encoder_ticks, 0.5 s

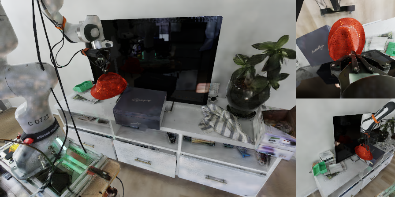R joints 50 3 -37 -133 3 138 16, 500 116 305, 0 -1 -100, 7 100 -1, 3. Camera -167 -636 695, 71 45 -54, 50 -86 -6
2617,2088,1627,535,2078,3615,2229,3

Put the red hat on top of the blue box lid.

2573,2096,1573,538,2098,3614,2311,0
